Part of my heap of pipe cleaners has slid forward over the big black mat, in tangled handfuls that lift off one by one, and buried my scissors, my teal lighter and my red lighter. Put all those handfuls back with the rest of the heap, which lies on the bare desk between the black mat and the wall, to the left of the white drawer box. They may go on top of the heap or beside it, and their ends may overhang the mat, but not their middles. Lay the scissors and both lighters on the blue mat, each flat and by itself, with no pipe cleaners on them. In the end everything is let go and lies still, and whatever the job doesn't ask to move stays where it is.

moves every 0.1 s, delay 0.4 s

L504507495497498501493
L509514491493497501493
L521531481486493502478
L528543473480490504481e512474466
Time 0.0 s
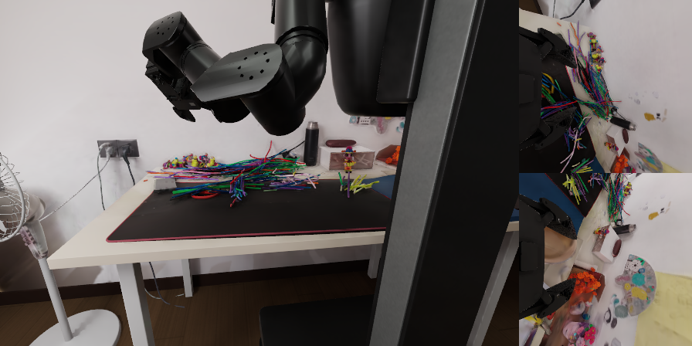C517 R677511471462559572587496549092e657493357 L459511445523557579596501472093e505494339

L537549468477490503486e503470466
L540550466475491502494
L540549468477491500500
L541546471478492498500
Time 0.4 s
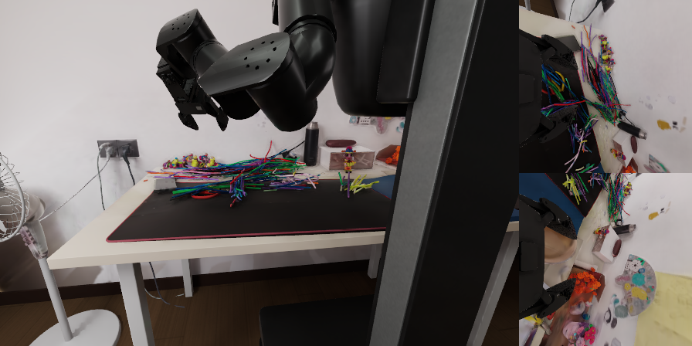C517 R677511471462559572587496549092e657493357 L462519439513568572598501481080e508491335

L531535479484494498500
L523521491490497498500
L512511496495498499500
L513507500496499497500e511509507
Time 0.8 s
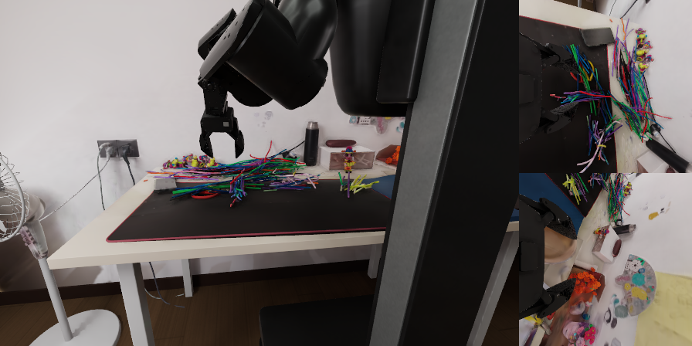C517 R677511471462559572587496549092e657493357 L474539425500589546600501498070e506485328

L510503503
L506502503e497495495
L503502502e494490490
Le493488488
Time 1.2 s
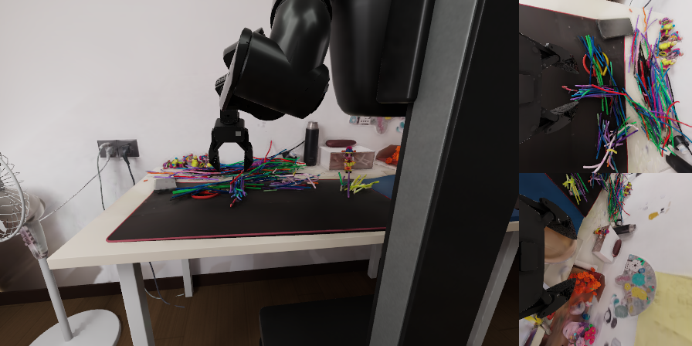C517 R677511471462559572587496549092e657493357 L479547420498594535600501503070e508489332

Le493489488
Le493489488
Le493489488
Le493489488
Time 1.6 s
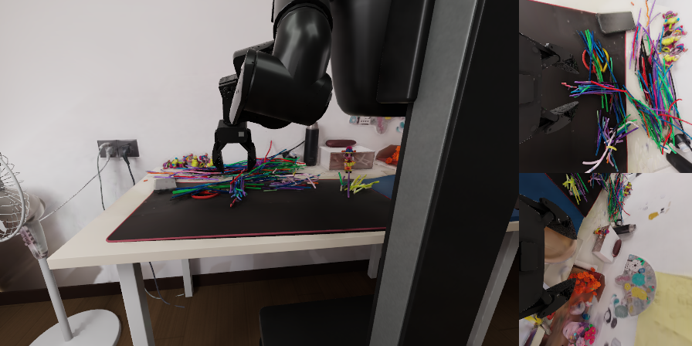C517 R677511471462559572587496549092e657493357 L481547420500594534600499503070e510492335

L504506501498498506500
L507512502495496511500
L517527506495496509500
L514536507495496509500
L508532503497497505500
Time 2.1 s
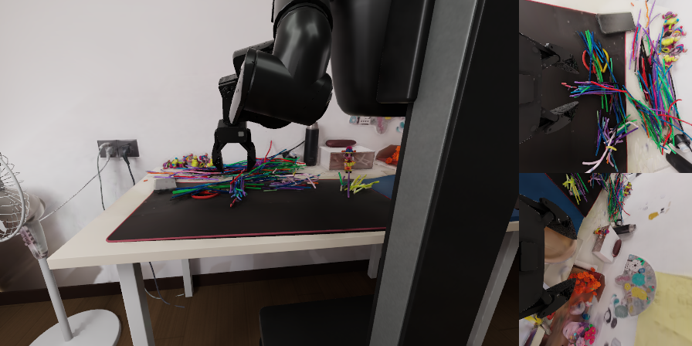C517 R677511471462559572587496549092e657493357 L480547420496594534600503504070e512492335

L503525503
L495518500
L494515498
L496508498500500500460
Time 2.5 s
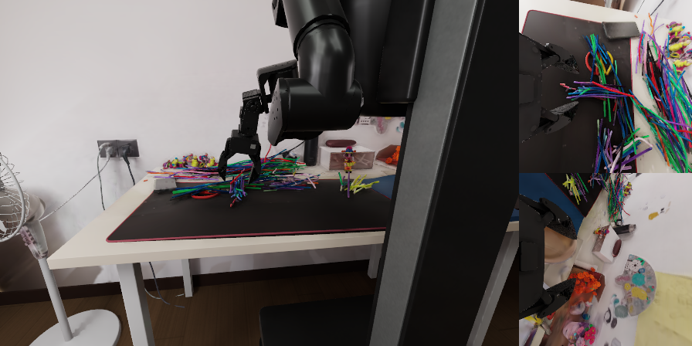C517 R677511471462559572587496549092e657493357 L483559421480594526598518510070e523496339

L498503499500500500460
L499501500500500500460
L500500500500500500460
L500500500500500500460
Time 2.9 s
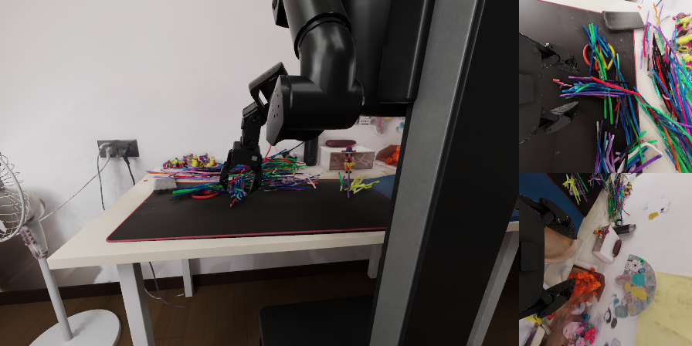C517 R677511471462559572587496549092e657493357 L482565421480594526598518510067e523495339

L500500500500500500460
L500494501
L500487502
L499474507501501500490
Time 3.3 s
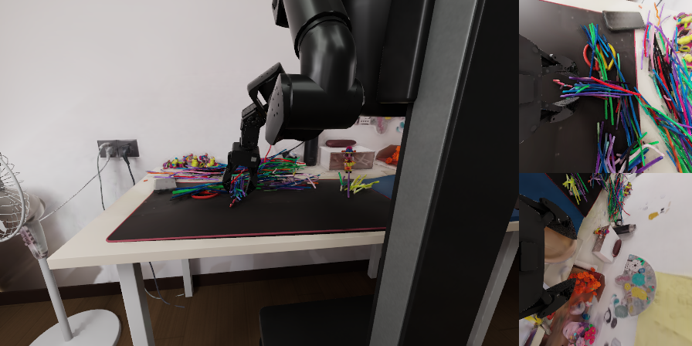C517 R677511471462559572587496549092e657493357 L482565421480594526598518510048e522495339

L500465510502502499490
L503460511505504497490
L502458512508506496490
L497465508507505498490
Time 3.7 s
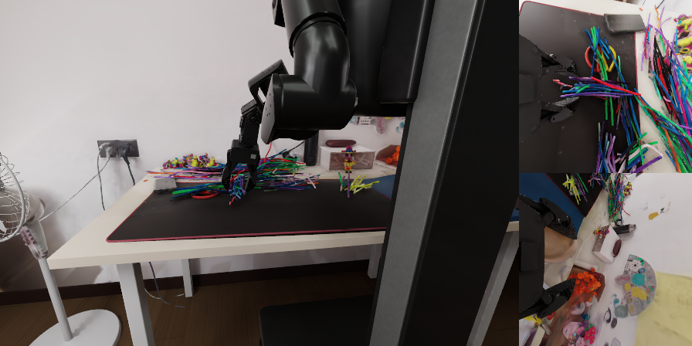C517 R677511471462559572587496549092e657493357 L481561420479594525598519510048e520495339

L495476504504502499490e503500499
L498489502e510501502
L499496501
hold
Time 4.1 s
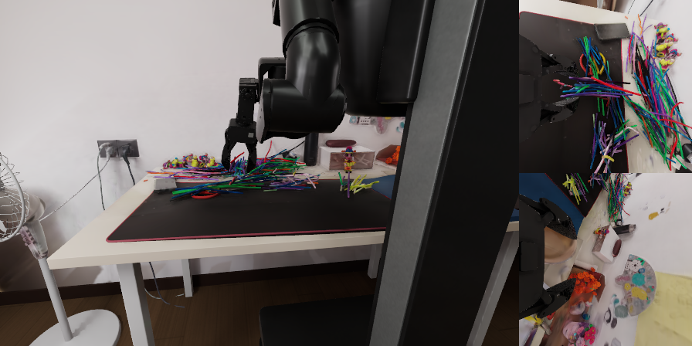C517 R677511471462559572587496549092e657493357 L482545425486593534599513505048e518497341

hold
hold
hold
L498499508500505500490
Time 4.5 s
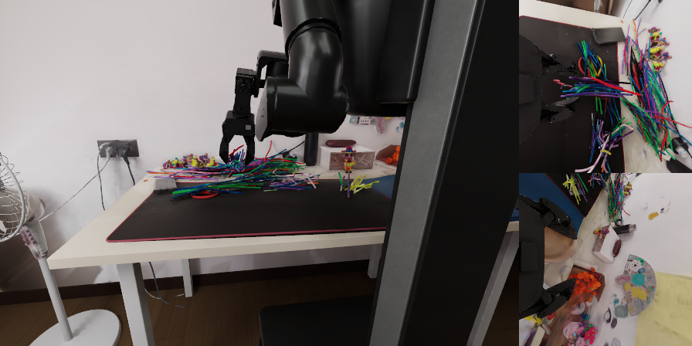C517 R677511471462559572587496549092e657493357 L481542425487593535599512505048e517497341

L497500514500510500490
L492500527498520499490
L488499537497528499490
L482498545498532500490
L483498546498533499490
L481497547497533500490e436489534
L480497547497533500490e434482539
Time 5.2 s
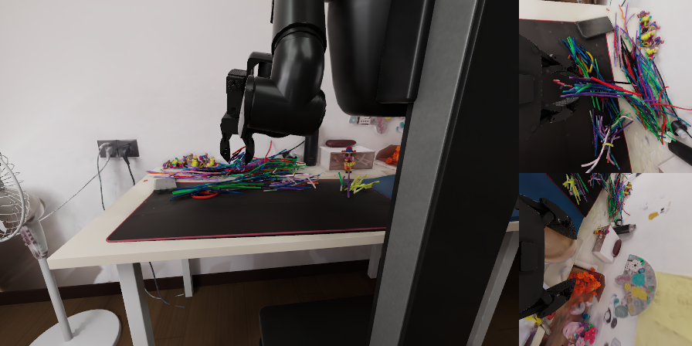C517 R677511471462559572587496549092e657493357 L481542433498593536598509483048e508497344

L479497547497533502490
L480498547497532502490
L484499548496533501490e451469555
L484500547496533501490e454462560
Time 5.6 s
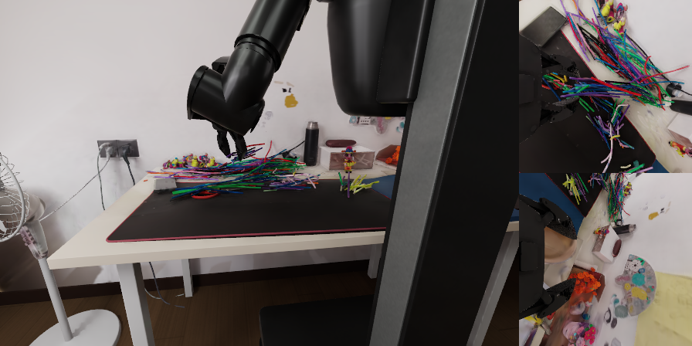C517 R677511471462559572587496549092e657493357 L478542453519594527574504433048e482494359

L479499551496527502490
L481500554497520501490
L483499560498512501490
L484500564499506501490e512480575
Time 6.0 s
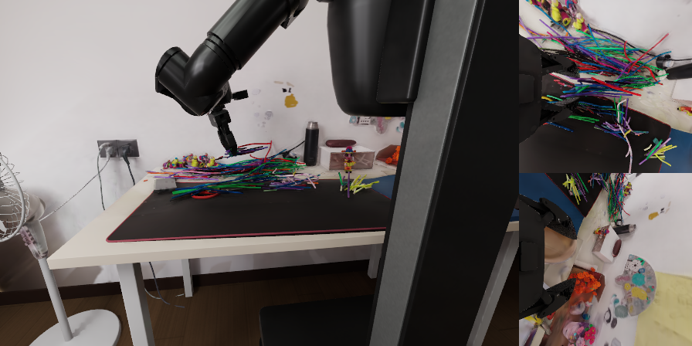C517 R677511471462559572587496549092e657493357 L473542470528595513540501408048e466487377

L489507554499503500490e515479564
L489513541500502500490
L494524521
L498529510
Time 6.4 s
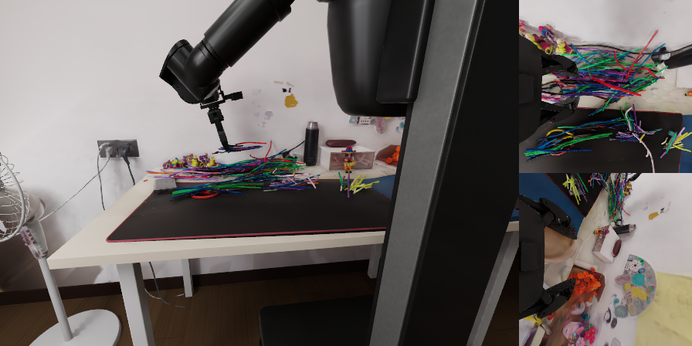C517 R677511471462559572587496549092e657493357 L466542492528596503515498401048e463478403

L499529501
L500524500
L499513500
L500505500
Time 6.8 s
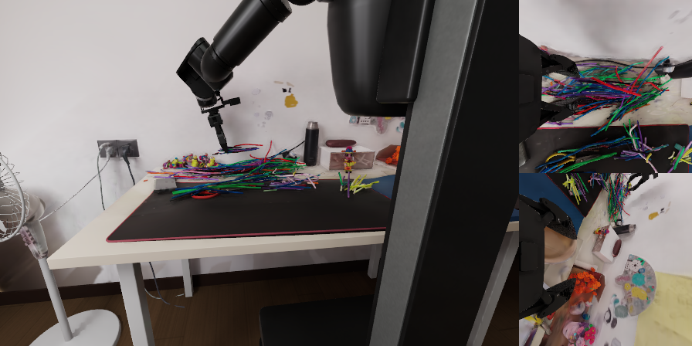C517 R677511471462559572587496549092e657493357 L463548506528596502512499401048e469472423

hold
hold
hold
L499500500500500500524
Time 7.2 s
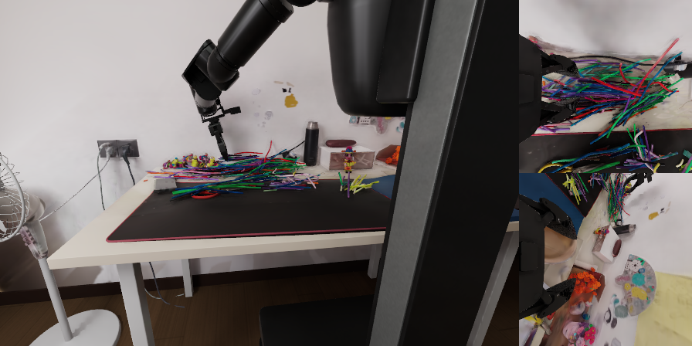C517 R677511471462559572587496549092e657493357 L463556506528596502512498401048e472472427

L500500500500500500524
L500500500500500500522
L500500500500500500510
hold
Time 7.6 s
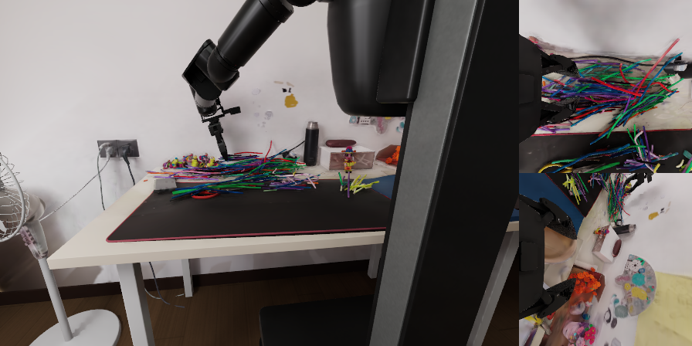C517 R677511471462559572587496549092e657493357 L463556506528596502512498401048e472472427

hold
hold
hold
L500491500
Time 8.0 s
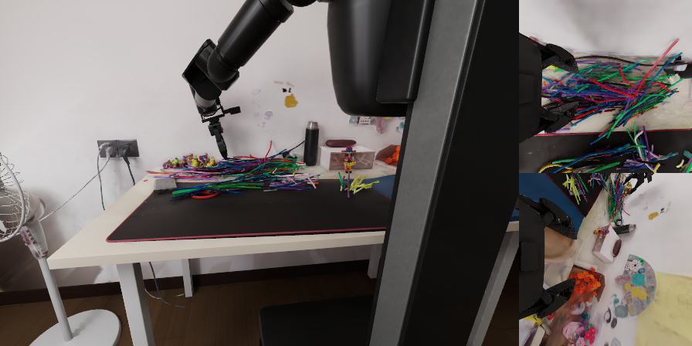C517 R677511471462559572587496549092e657493357 L463556506528596502512498401070e472472427

L500482500
L496468488501499501500
L493459476501497503500
L485473456502495505500
L484490443504494506500
L480502430502494508500
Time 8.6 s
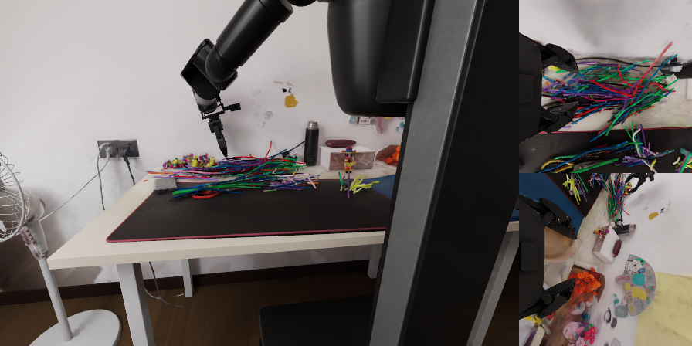C517 R677511471462559572587496549092e657493357 L464551506528596502513498401070e470472423

L481501430502494508500e469468423
L481501433502494507500e475459430
L487501456500498506500
L489502458500497505500
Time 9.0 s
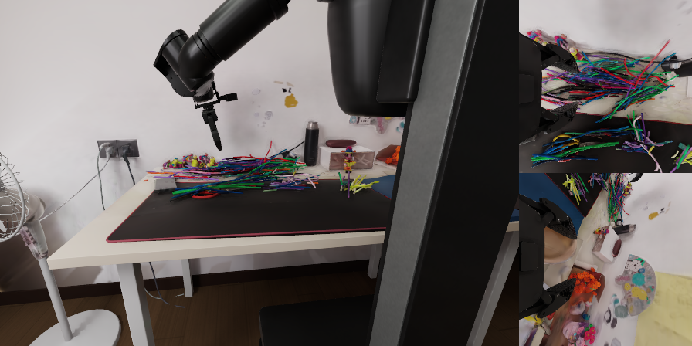C517 R677511471462559572587496549092e657493357 L457542485520598509522504403070e456471396

L492500471501497503500
L487503457501496505492
L484504446502494506492
L483508432502492506489
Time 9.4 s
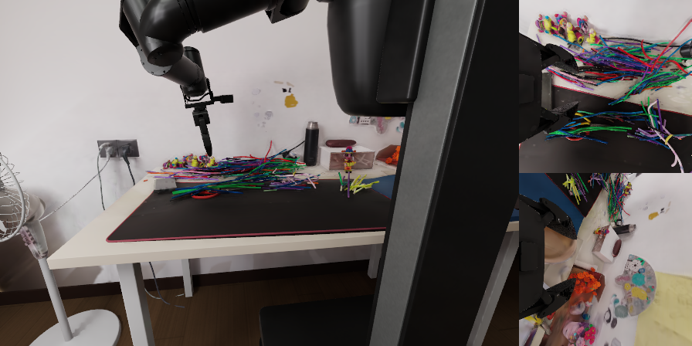C517 R677511471462559572587496549092e657493357 L451543468513598512527508404070e450463375

L482507432502493507493
L482507435502493507495
L482507437502493506500
L487505453501495504500
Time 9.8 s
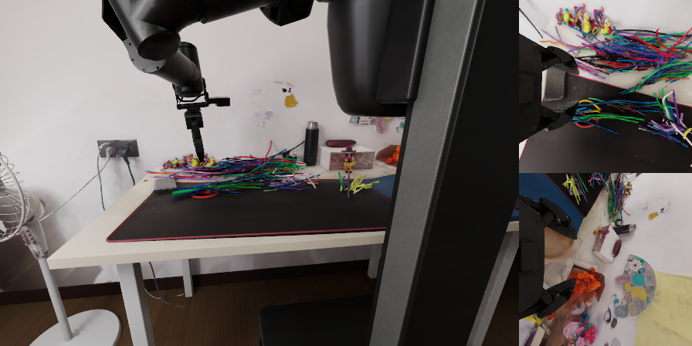C517 R677511471462559572587496549092e657493357 L446544450504599516533513406064e454463357

L491503467500496503500
L496500486
L499500494
hold
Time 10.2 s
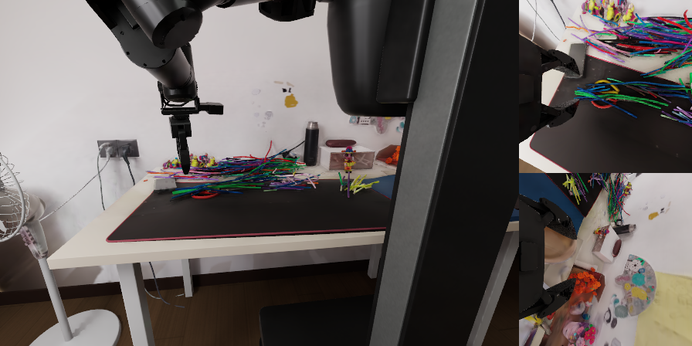C517 R677511471462559572587496549092e657493357 L438548426494598519539520410059e467463335

hold
hold
hold
hold
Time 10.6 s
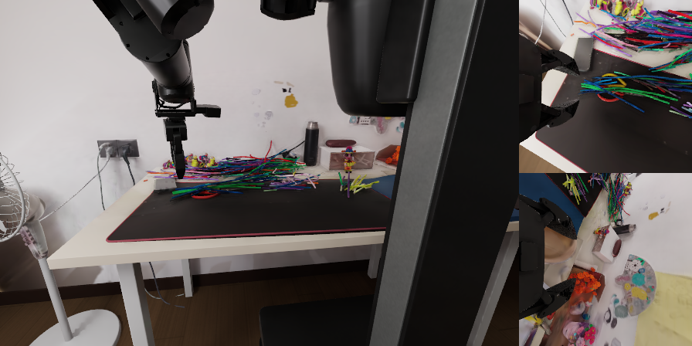C517 R677511471462559572587496549092e657493357 L437548420492598519541521411059e471462330

L499508503
L499516505
L499528507
L498535508
L499532506
L499525504
L499519503
L499516503
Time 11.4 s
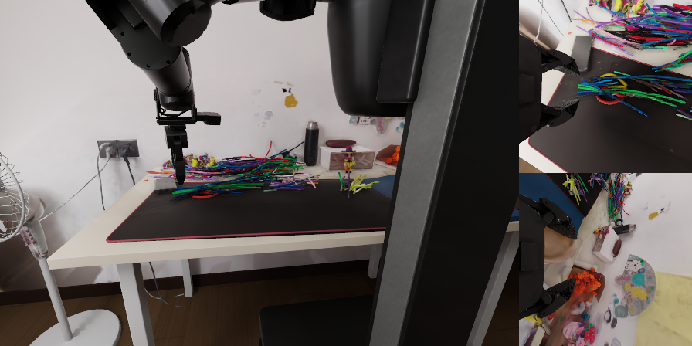C517 R677511471462559572587496549092e657493357 L436555423491598519541521411059e470464333

L500510503500501500460
L500504502500501500460
L500501501500500500460
L500500500500500500460
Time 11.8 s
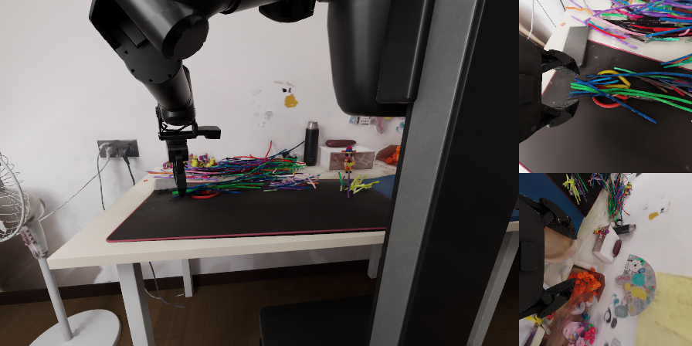C517 R677511471462559572587496549092e657493357 L435565424491598519541521411059e468467337

L500500500500500500460
L500501500500500500460
L500494500
L500487500
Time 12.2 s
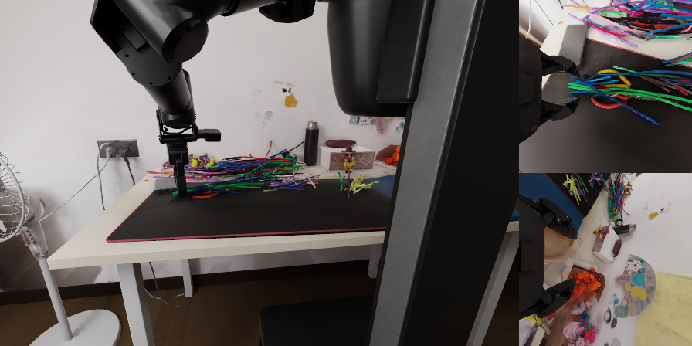C517 R677511471462559572587496549092e657493357 L435566424491598519540521411045e468468337

L500474500499500499490
L500466499
L499457501497500497490
L499454500494501495490
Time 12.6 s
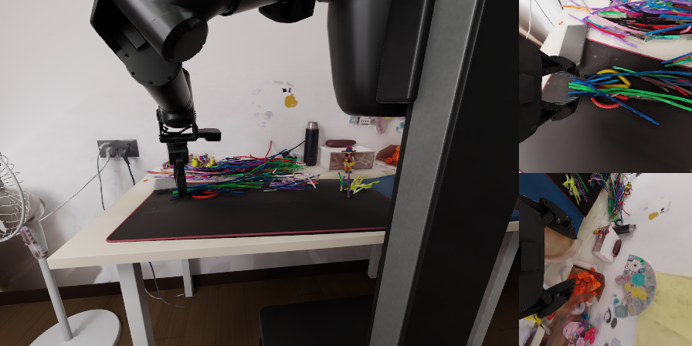C517 R677511471462559572587496549092e657493357 L435564425491598519540521411045e468467337

L496463503495501497490
L497475502497501498490
L500489500
L499495500
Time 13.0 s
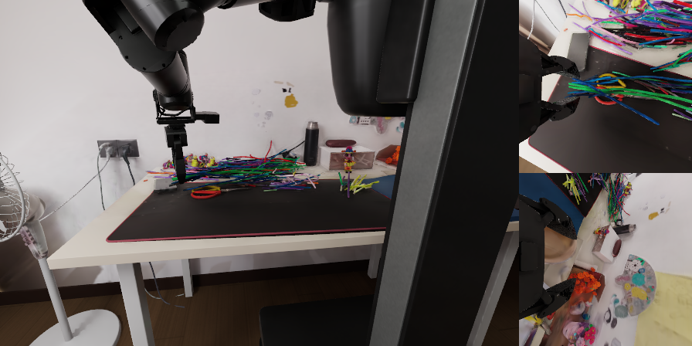C517 R677511471462559572587496549092e657493357 L436549424497599513541513410045e467464336

hold
hold
hold
hold
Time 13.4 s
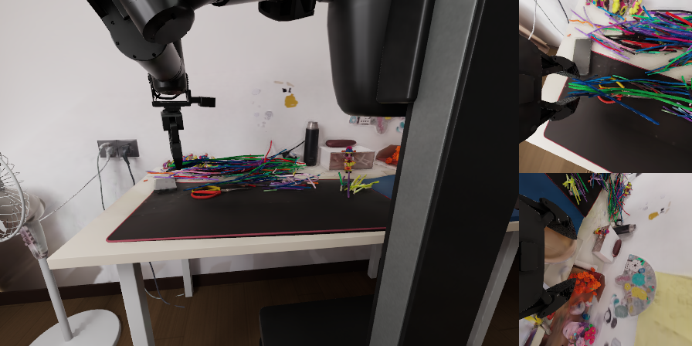C517 R677511471462559572587496549092e657493357 L435543425499599511540510409045e464461338

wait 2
L499500508
L498500517498501499490
L494500537496502498490
L491500553494503498490
L489499563493504499490
L488499564492505499490
L491501551494504499490
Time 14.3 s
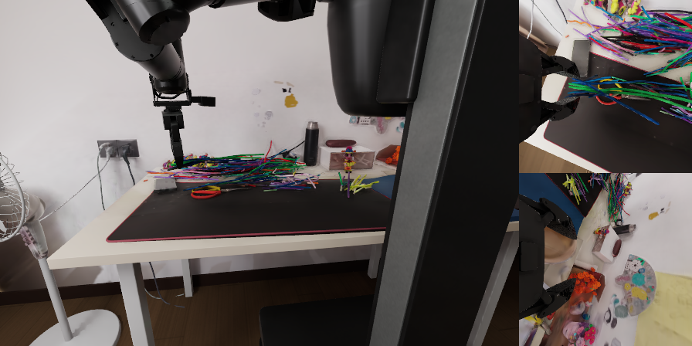C517 R677511471462559572587496549092e657493357 L435543431501600507540506408045e458459347

L485498533495502502490
L486498514496501503490e502513520
L491499537496501500490e514549535
L493500558
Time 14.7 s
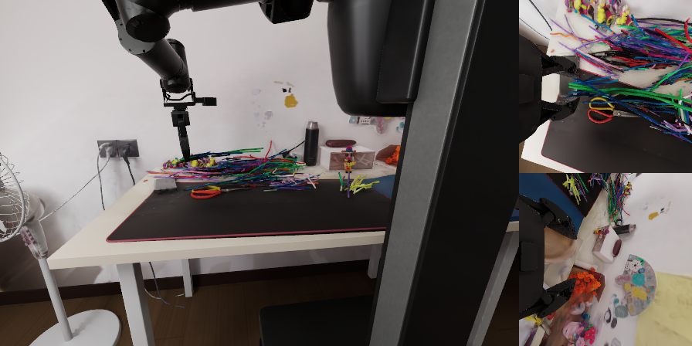C517 R677511471462559572587496549092e657493357 L434543453506600500535498406045e447453371

L495501574e529545576
L498507567e528527573
L499514552
L498524524
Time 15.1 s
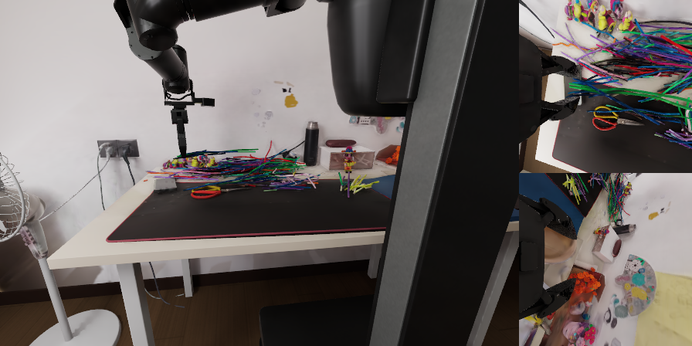C517 R677511471462559572587496549092e657493357 L428543464503600492533491406045e449457389

L499529509
L499526501
L500522501
L499511501
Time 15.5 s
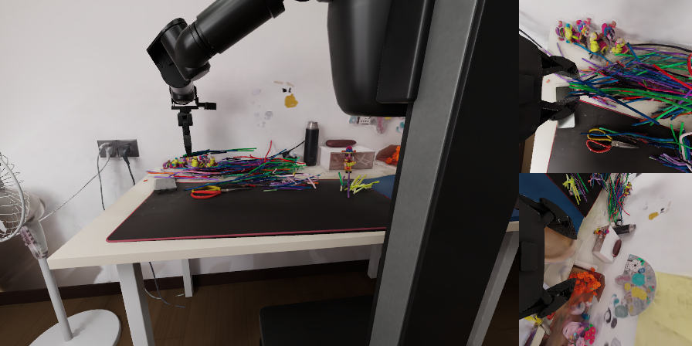C517 R677511471462559572587496549092e657493357 L427548482504600493532492406044e457467407

L499503500
L499499501
L499499501
L498499501
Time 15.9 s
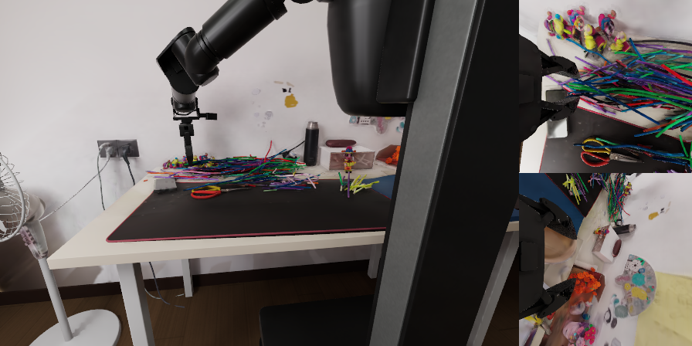C517 R677511471462559572587496549092e657493357 L428558483505600493533491406044e460470413

L498500500
hold
hold
hold
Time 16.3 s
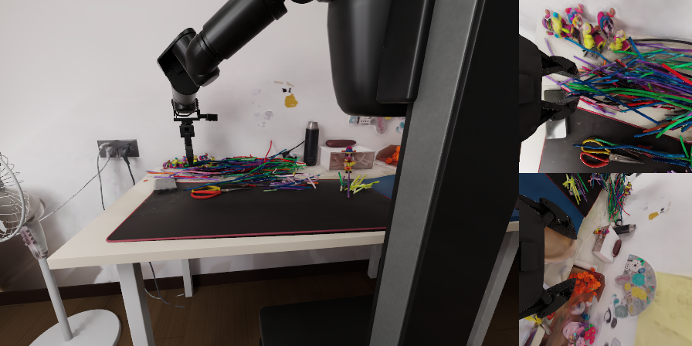C517 R677511471462559572587496549092e657493357 L428558483505600493533492406044e461470413

L499500501500500500524
L500499501500500500524
L501500500500500500522
L501500500499501500510
L500501498
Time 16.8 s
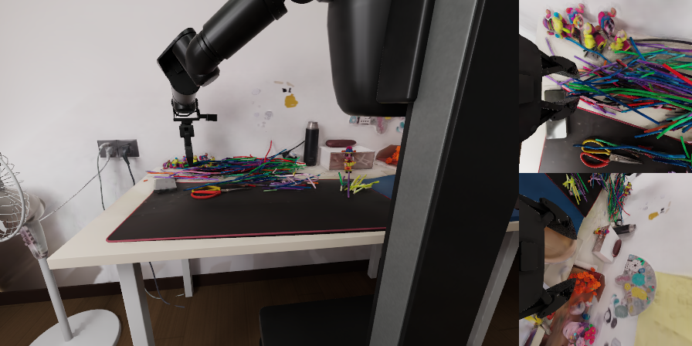C517 R677511471462559572587496549092e657493357 L427558483504600493533492406045e461470413

hold
hold
hold
L500489500
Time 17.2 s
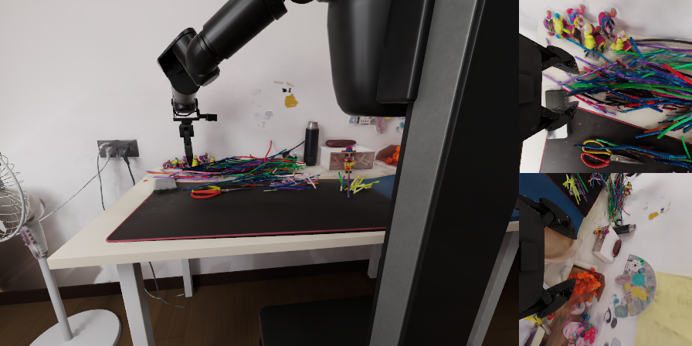C517 R677511471462559572587496549092e657493357 L427558483504600492532491406067e461470413

L500479500
L513467494502500499500
L528461487502501498500
L547475477503504498500
L559492472504504497500
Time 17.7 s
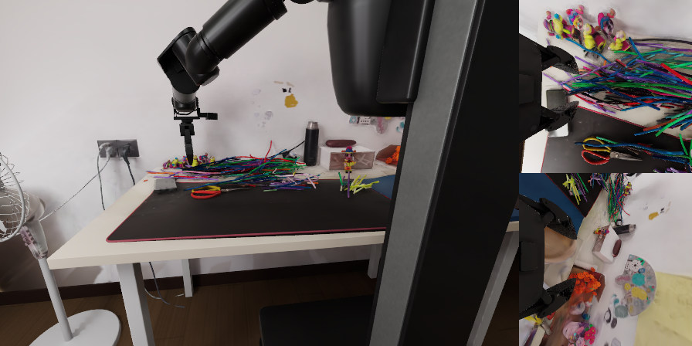C517 R677511471462559572587496549092e657493357 L427554484504600492532491406067e459469410

L566503466503505497500
L566503467503505497500
L566504467503505497495
L566506467503504497495e497494475
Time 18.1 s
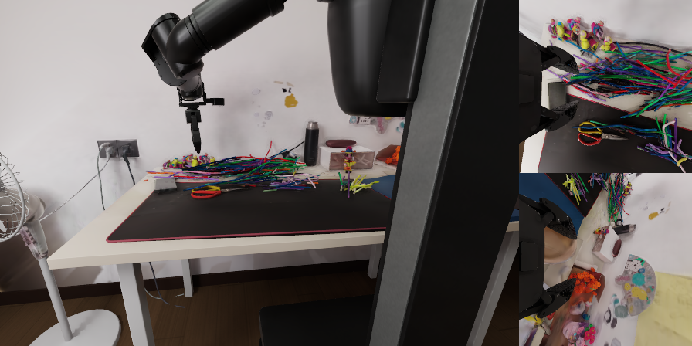C517 R677511471462559572587496549092e657493357 L441544478508600496531494405067e453467397

L565507468503504496500
L564507469503504496500
L548506476502503497500
L534504483501503497500
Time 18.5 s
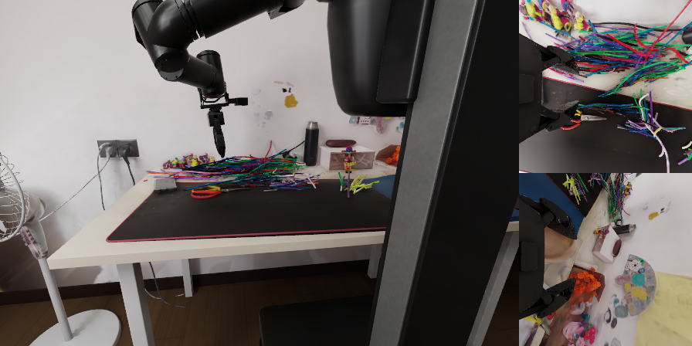C517 R677511471462559572587496549092e657493357 L470545464513599501526498404064e450465382

L515502492
L506501497
hold
hold
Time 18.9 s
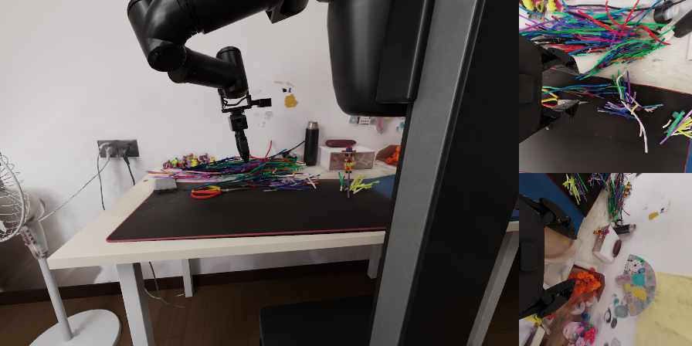C517 R677511471462559572587496549092e657493357 L490547454517598503522500402063e451466376

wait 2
L505505500507499504500
L510510498513497507500
L519522491514498507493
L520530492515498508493
L515533493507499504495
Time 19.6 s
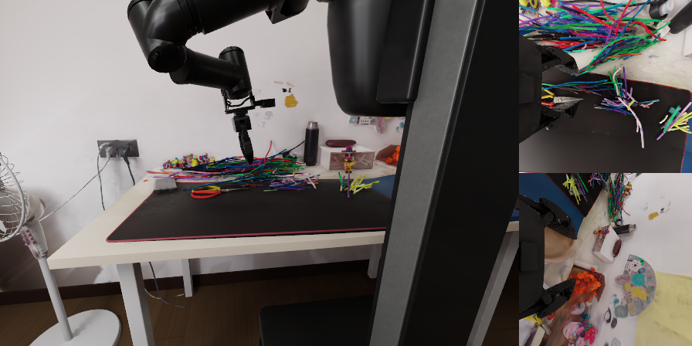C517 R677511471462559572587496549092e657493357 L491548454516599506522502402063e451467375

L510532494
L498524504
L498518505
L499510503500500500460
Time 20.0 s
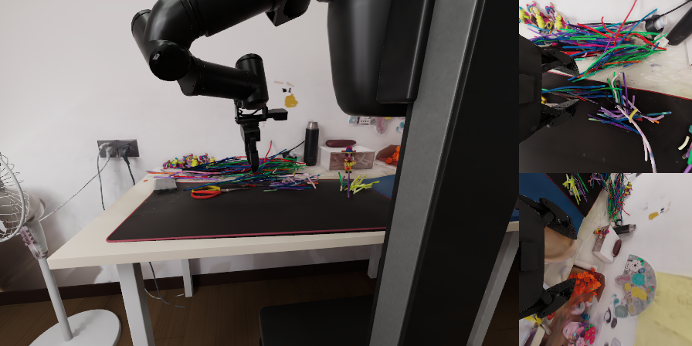C517 R677511471462559572587496549092e657493357 L495555455504596528524526406058e455472369

L499504501500500500460
L499501501500500500460
L499500500500500500469
L499501500500500500476
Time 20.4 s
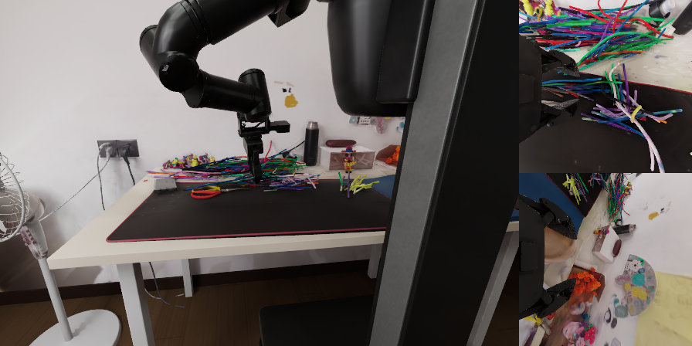C517 R677511471462559572587496549092e657493357 L496564455504596527524525406054e458476369

L500501500500500500477
L500501499500500500478
L499501499500500500478
L493499497
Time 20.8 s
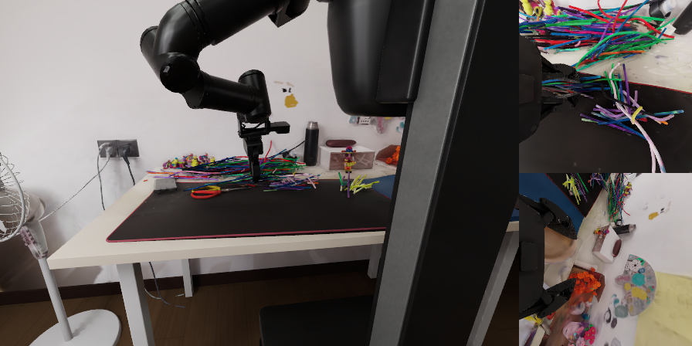C517 R677511471462559572587496549092e657493357 L496564455504596528524526406023e458477369

L487498496
L480495495
L477493495
L481480496
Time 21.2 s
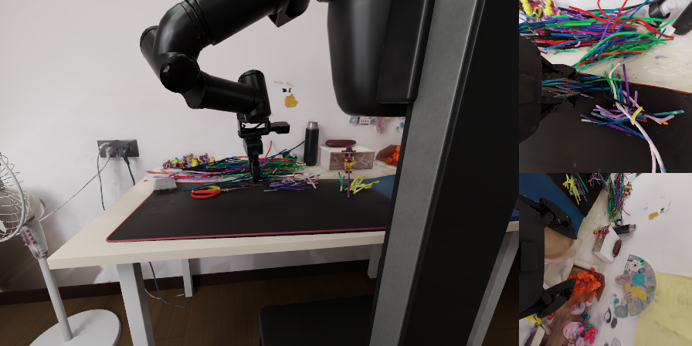C517 R677511471462559572587496549092e657493357 L496565455505596528524526406023e457475368

L487468499
L492457501496502500490
L492453501491503499490
L493459507492503499490
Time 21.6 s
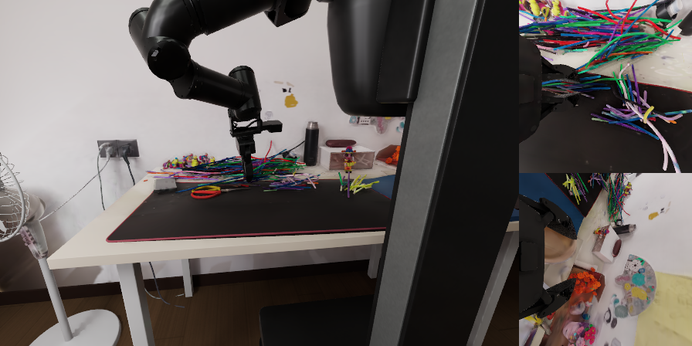C517 R677511471462559572587496549092e657493357 L488562453505596527524525406021e454468367

L494468509495502499490e494489512
L497483506e498497505
L498493505
L500498501
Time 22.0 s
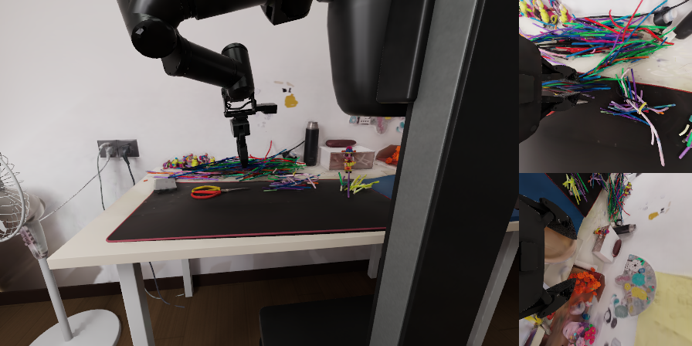C517 R677511471462559572587496549092e657493357 L486548451507598517523515404020e449460368

L500499501500500500485
hold
hold
hold
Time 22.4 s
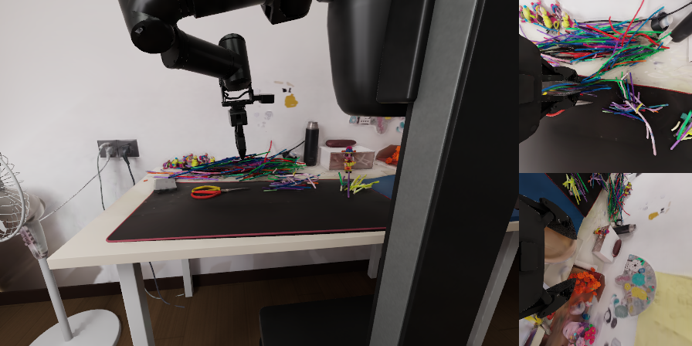C517 R677511471462559572587496549092e657493357 L484542453508599514522512403001e448458371

hold
hold
hold
hold
